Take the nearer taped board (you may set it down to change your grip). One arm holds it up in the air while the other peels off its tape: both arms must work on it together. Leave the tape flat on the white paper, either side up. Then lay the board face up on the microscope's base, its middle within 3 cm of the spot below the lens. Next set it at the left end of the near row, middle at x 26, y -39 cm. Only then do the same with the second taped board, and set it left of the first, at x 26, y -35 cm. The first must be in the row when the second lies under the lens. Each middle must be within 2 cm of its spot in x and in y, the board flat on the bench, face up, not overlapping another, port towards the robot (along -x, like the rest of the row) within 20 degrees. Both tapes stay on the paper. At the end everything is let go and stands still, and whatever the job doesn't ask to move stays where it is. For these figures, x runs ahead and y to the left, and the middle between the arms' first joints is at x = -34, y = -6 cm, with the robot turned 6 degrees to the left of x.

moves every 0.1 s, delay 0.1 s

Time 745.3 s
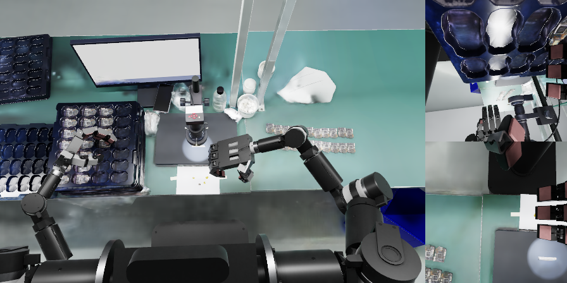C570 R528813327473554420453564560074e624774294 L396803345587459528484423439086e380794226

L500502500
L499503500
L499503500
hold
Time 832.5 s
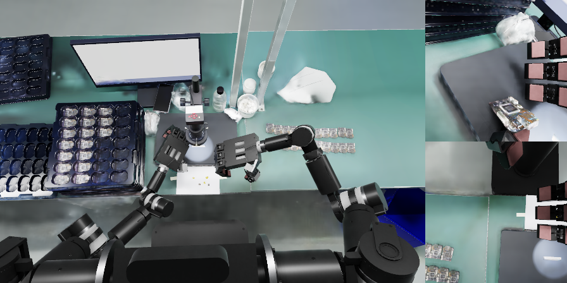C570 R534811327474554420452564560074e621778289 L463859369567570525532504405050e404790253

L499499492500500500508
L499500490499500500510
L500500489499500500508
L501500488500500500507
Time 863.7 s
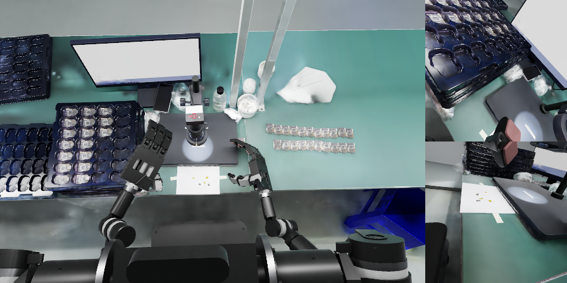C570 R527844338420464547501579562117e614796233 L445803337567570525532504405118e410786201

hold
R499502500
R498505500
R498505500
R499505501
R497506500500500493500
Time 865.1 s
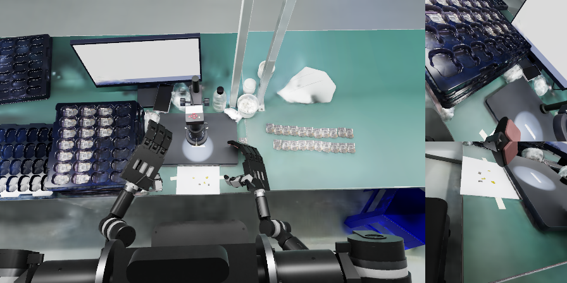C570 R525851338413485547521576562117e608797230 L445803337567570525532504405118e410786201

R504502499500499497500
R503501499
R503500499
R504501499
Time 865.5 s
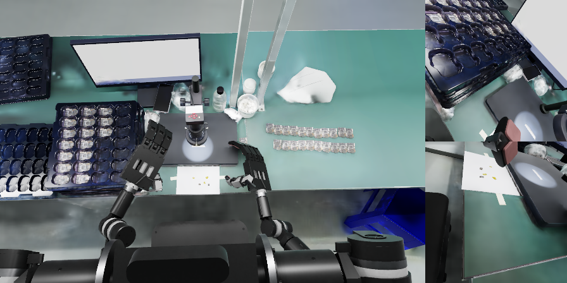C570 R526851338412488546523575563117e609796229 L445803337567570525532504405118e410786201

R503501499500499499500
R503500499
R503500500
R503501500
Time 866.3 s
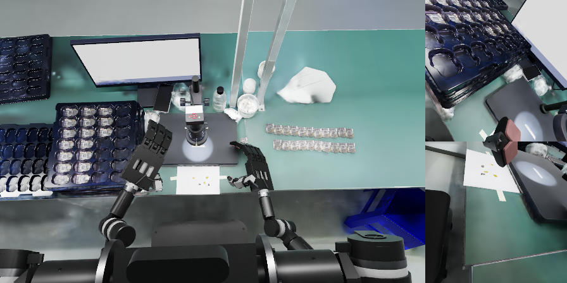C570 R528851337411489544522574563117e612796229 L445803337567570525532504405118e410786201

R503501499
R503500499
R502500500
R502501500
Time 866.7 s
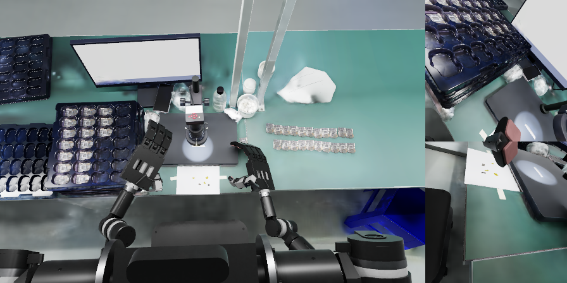C570 R529851337411490543522574563117e614796229 L445803337567570525532504405118e410786201

R503500499500499500500
R502500499
hold
hold
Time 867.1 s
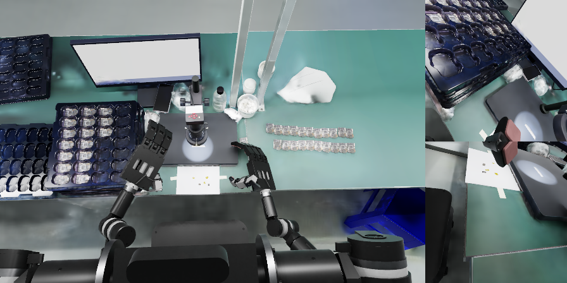C570 R530851337410490543522574563117e615796229 L445803337567570525532504405118e410786201

hold
R499498501
R498496501499500502500
R493497501
R488500502
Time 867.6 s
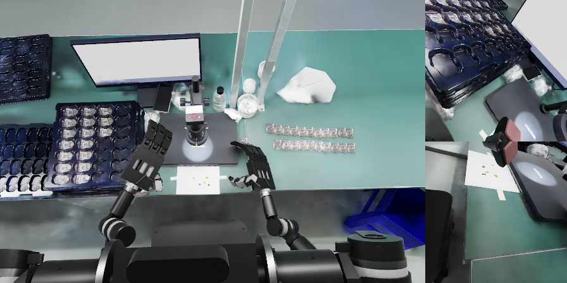C570 R529851337410489543521575563117e614796229 L445803337567570525532504405118e410786201

R492502501
R498504500
R503504500501500499500
R505503500501500498500
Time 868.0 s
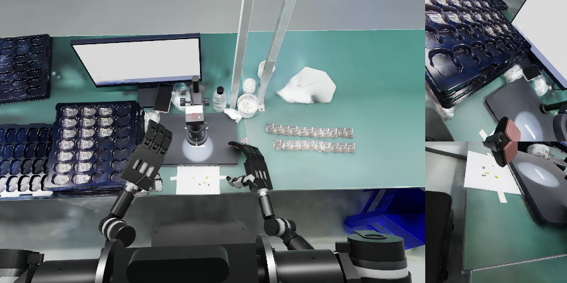C570 R527852337410489543521575563117e613796230 L445803337567570525532504405118e410786201

R509502498500499497500
R512502497500498497500
R512502498500498498500
R509501498500498498500
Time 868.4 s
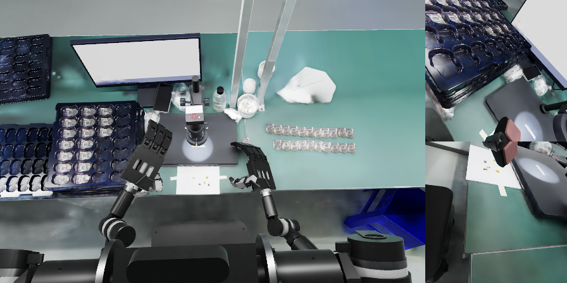C570 R531853337409492541522574564117e616796230 L445803337567570525532504405118e410786201

R508501498500498498500
R508502498500498497500
R508502499500498497500
R507502499
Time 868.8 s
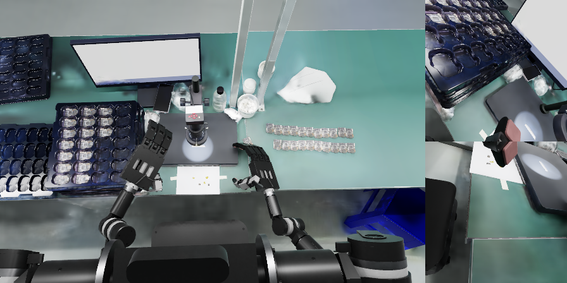C570 R534853336408495538523573565117e620795230 L445803337567570525532504405118e410786201

R507501499500499498500
R506501498
R505501499500499499500
R504501499
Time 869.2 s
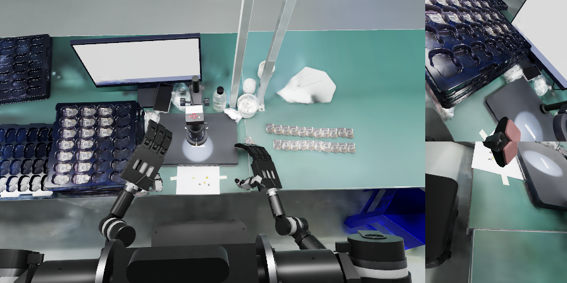C570 R537854336407497537523572565117e623794230 L445803337567570525532504405118e410786201

R504501499501499498500
R503501499
R503501499
R503501499500499499500
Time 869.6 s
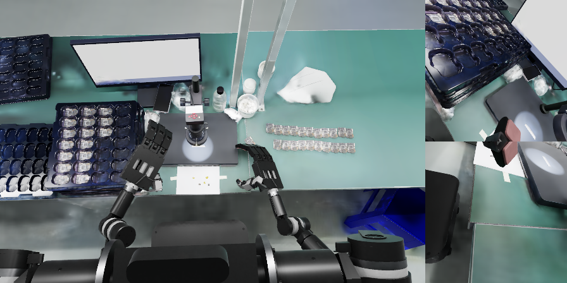C570 R539854335407499536524571566117e624794230 L445803337567570525532504405118e410786201

R503501500
R503500500
R502500499
R502501499500500499500
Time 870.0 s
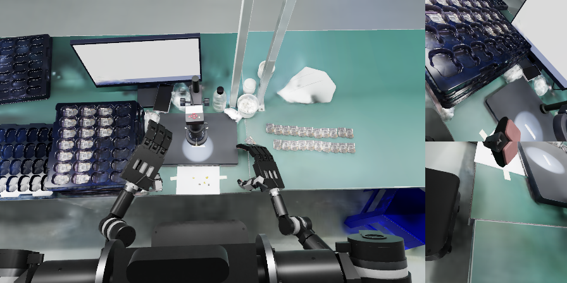C570 R540854335406499535524571566117e626794230 L445803337567570525532504405118e410786201

R502501499
R502500500500499499500
R502500500
R503500500
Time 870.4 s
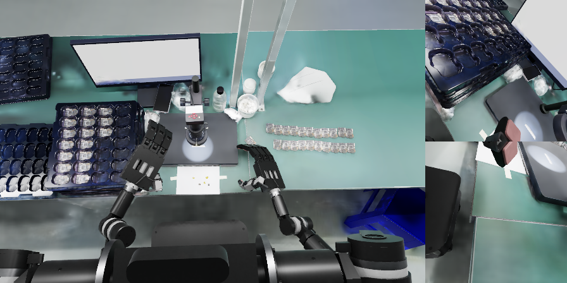C570 R541855335406501534525571566117e626794230 L445803337567570525532504405118e410786201

R502501499500499499500
R502501499
R502500500
hold
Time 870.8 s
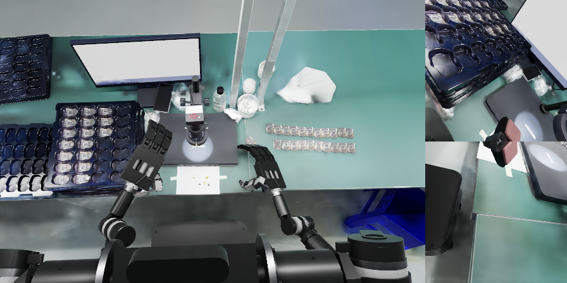C570 R542855335406502533525570567117e628793230 L445803337567570525532504405118e410786201

hold
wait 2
R500498498500499499500
R500495497500498499500
R503495502500495500500
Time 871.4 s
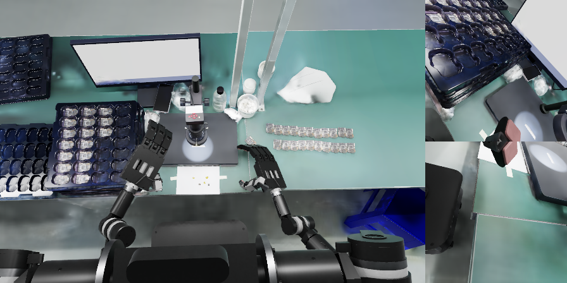C570 R542854334405503532524570567117e629793231 L445803337567570525532504405118e410786201

R505497506501493499500
R507497508501493498500
R504499504500496499500
R503500505501498499500
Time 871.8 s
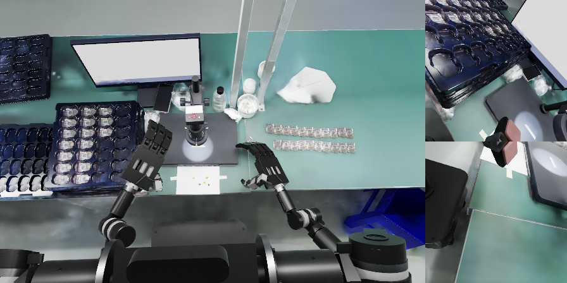C570 R543853336403503524519570569117e635791237 L445803337567570525532504405118e410786201

R502501505500497499500
R502501506500496499500
R502500506501497499500
R503501506501498499500
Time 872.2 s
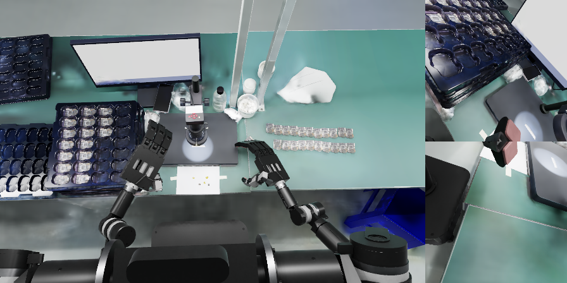C570 R544853338402504519516569570117e638790241 L445803337567570525532504405118e410786201

R502501504500498499500
R502500504500497499500
R501500504
R501501503e499500501
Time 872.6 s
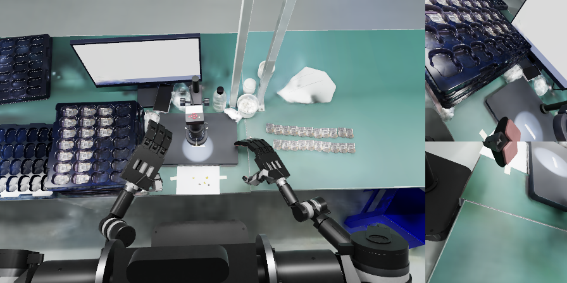C570 R544853340401505516515569571117e640789245 L445803337567570525532504405118e410786201

R501501502500499500500
R502500502500498500500
R502500503
R502501503e499500500
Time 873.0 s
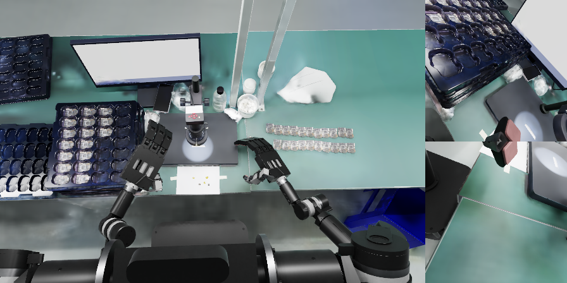C570 R545854341401505514513569571117e641788247 L445803337567570525532504405118e410786201

R501501502500499500500e498501499
R501501502
R502501502500499499500
R502501502500498500500
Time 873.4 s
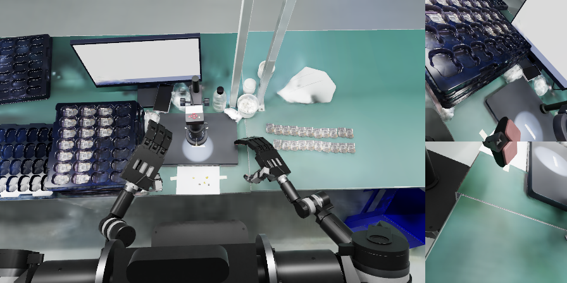C570 R545854342401505512512569571117e641788248 L445803337567570525532504405118e410786201

R501500502
R502501502e499500500
R501501502500499500500
R501501502
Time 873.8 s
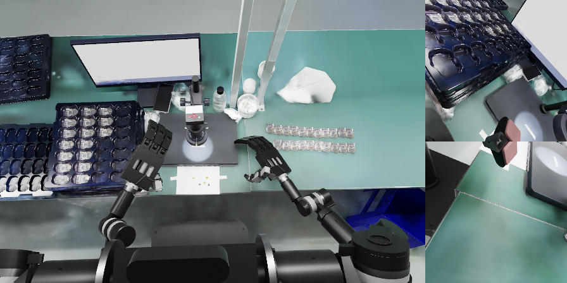C570 R546854342401505510511569571117e642788249 L445803337567570525532504405118e410786201

hold
hold
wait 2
R501502501
R502505502
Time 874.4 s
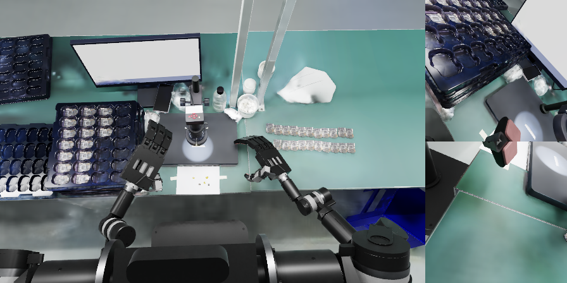C570 R546855343401505510511569572117e642787250 L445803337567570525532504405118e410786201

R502504502
R501502502
R501502503501504499500
R501502505501509498500
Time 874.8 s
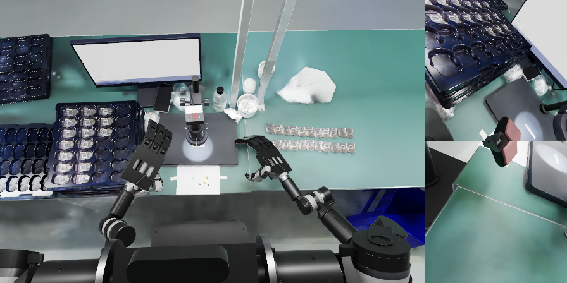C570 R547856344401505511512568572117e641788250 L445803337567570525532504405118e410786201

R500501502500507499500e482509479
R497500500499506501500
R496500502500508500500
R496500501500508500500
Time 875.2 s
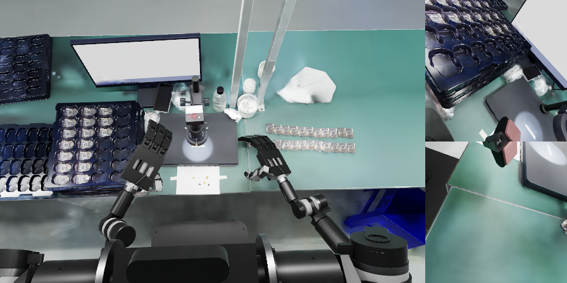C570 R547856346403507522521567571117e633791242 L445803337567570525532504405118e410786201

R496499500499507501500
R496500501499507501500
R496500501500507501500
R497500501500506501500
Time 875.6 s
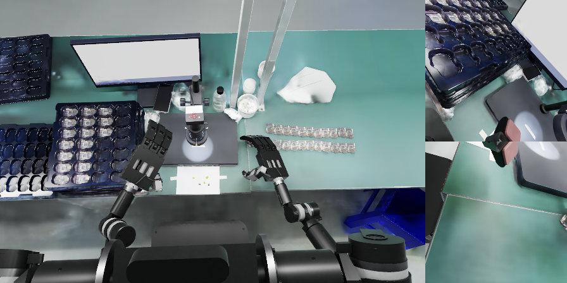C570 R546856346406507533529568568117e624794235 L445803337567570525532504405118e410786201

R497500501500505501500
R497500501500505500500
R498500500500505500500
R498500500500504501500
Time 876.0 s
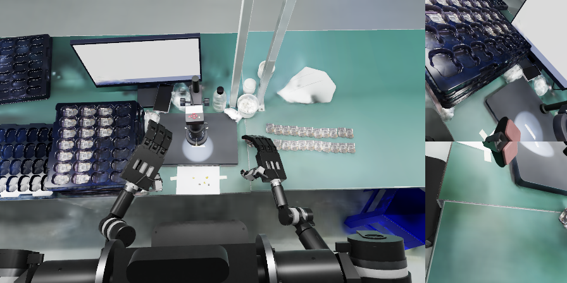C570 R545856347409507540534567565117e616795231 L445803337567570525532504405118e410786201

R497500501499504501500
R497500501499504500500
R497500501500504500500
R498500501500504501500
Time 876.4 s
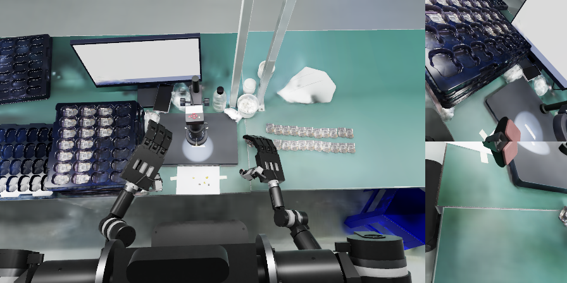C570 R544856347411507546538568563117e611796228 L445803337567570525532504405118e410786201

R498500501500504501500
R497500501500503500500
R498500500
hold
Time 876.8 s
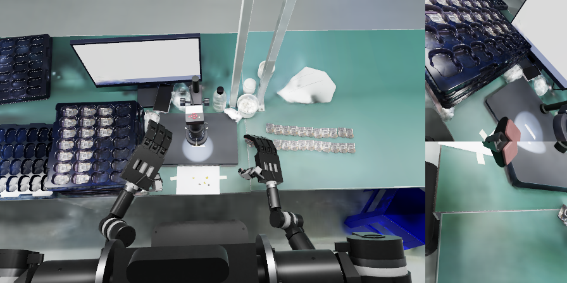C570 R543856348414507550541568561117e607796227 L445803337567570525532504405118e410786201

hold
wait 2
R500495497500497501500
R501490493500492502500
R502492494500493501500
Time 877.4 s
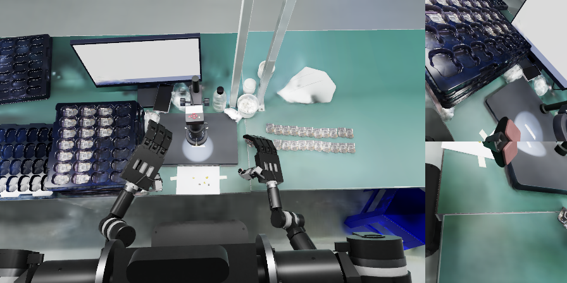C570 R543855347412505547537569562117e609796227 L445803337567570525532504405118e410786201

R504496494500492500500
R503498491500489502500
R505500492500489501500
R505500494500489500500
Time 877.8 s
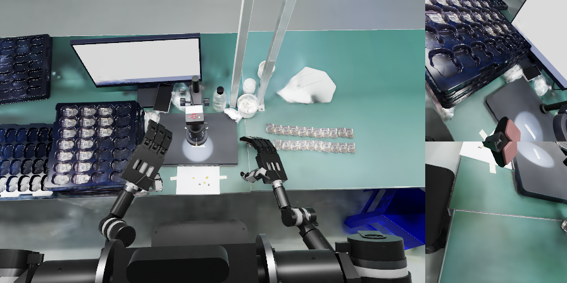C570 R544853343406503534526570566117e623794231 L445803337567570525532504405118e410786201

R505499495500489501500
R506500495500490500500
R504500497500494500500
R503500498500493500500
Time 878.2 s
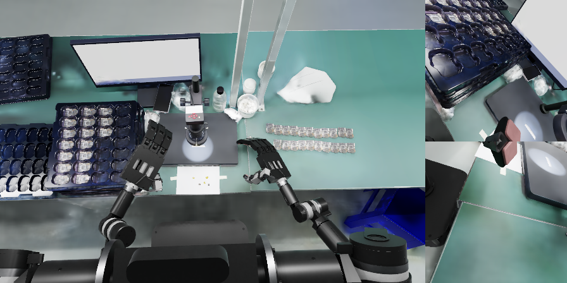C570 R545853341402501520515571569117e637790241 L445803337567570525532504405118e410786201

R503500497500491501500
R506500498500491500500
R504500498500493500500
R504500499500493501500
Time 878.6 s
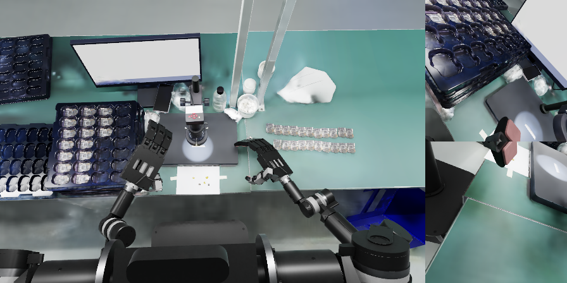C570 R547852339400499508505572570117e645786250 L445803337567570525532504405118e410786201

R504500499500491501500
R505500500500491500500e509491517
R504500500500493500500e505494511
R503502501501497499500
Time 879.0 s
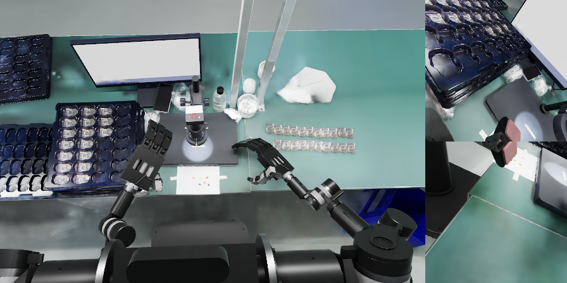C570 R548852338400497496495572569117e649782257 L445803337567570525532504405118e410786201

R501503501
R500502500
R500502500
R500503500e494505492
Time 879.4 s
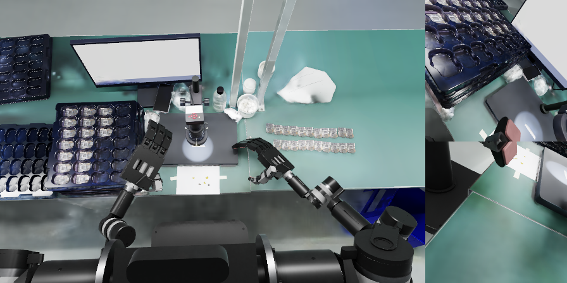C570 R548853339400498494495572569117e649781259 L445803337567570525532504405118e410786201

R499503500e493506491
R500503500
hold
R500502500
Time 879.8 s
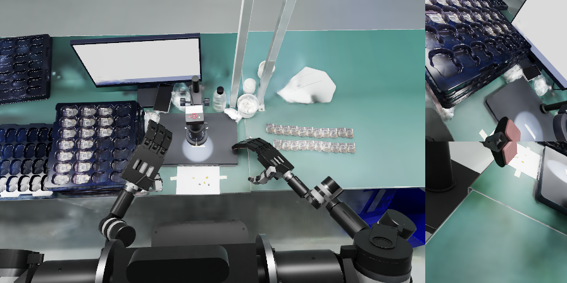C570 R548854339400498494495572569117e648783256 L445803337567570525532504405118e410786201

R500503500e494504494
R500503499e493505493
hold
hold
